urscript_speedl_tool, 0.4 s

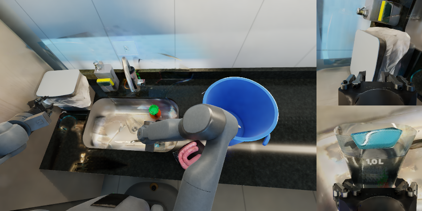R -94 960 313, 7 93 37, -98 1 18, 88. L -565 576 348, -25 57 78, 18 82 -54, 37. Camera 842, -9 89 45, 99 10 0

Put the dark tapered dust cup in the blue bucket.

speedl(in_tool([-0.074, -0.046, -0.217, 0.00, -0.01, 0.00]), a=5) # right
rq_move(136) # right
speedl(in_tool([0.000, 0.000, 0.000, 0.00, 0.00, 0.00]), a=5) # left
rq_move(167) # left
